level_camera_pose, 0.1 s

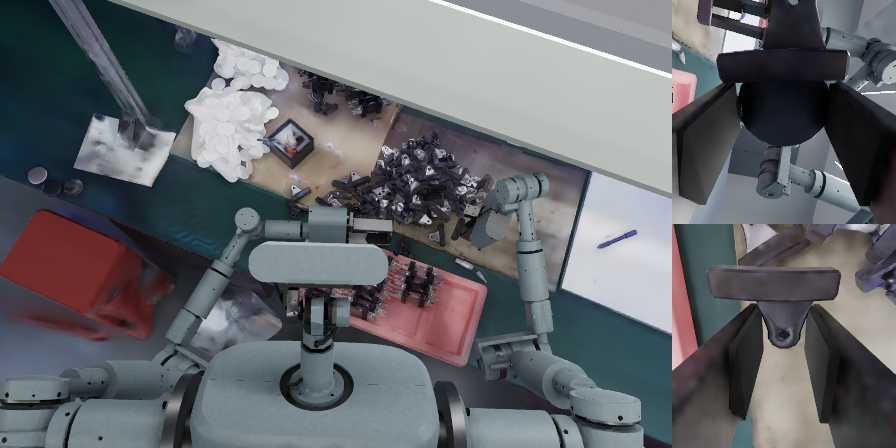R 352 1269 421, -20 98 1, 42 8 90, 24. L 126 1146 376, 100 0 -3, 1 -98 22, 50. Camera 1339, 1 94 33, 100 -1 0
R588817355480598501542508590024 L531786344600500497501402522050

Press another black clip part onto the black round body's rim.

R578813352447585503529515594018 L532786344600500497499402482009
